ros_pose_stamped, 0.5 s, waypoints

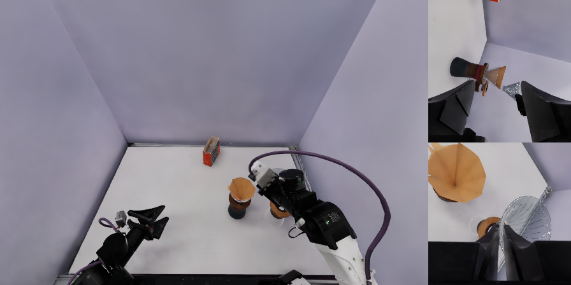R 269 -229 323, 77 21 -60, 57 -65 50, 4. L 211 168 216, 92 -34 -20, 23 6 97, 66. Camera -46 -31 876, 69 1 -72, 2 -100 0
right_pose: {position: {x: 0.2687, y: -0.2289, z: 0.3228}, orientation: {x: 0.796, y: 0.410, z: 0.435, w: 0.093}}
right_gripper: {position: 0.0045}
left_pose: {position: {x: 0.2107, y: 0.1682, z: 0.2159}, orientation: {x: 0.605, y: 0.484, z: 0.325, w: 0.542}}
left_gripper: {position: 0.0663}

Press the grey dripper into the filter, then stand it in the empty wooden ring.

right_pose: {position: {x: 0.2561, y: -0.2710, z: 0.2810}, orientation: {x: 0.794, y: 0.404, z: 0.448, w: 0.080}}
right_gripper: {position: 0.0000}
left_pose: {position: {x: 0.2107, y: 0.1682, z: 0.2156}, orientation: {x: 0.606, y: 0.484, z: 0.325, w: 0.542}}
left_gripper: {position: 0.0662}
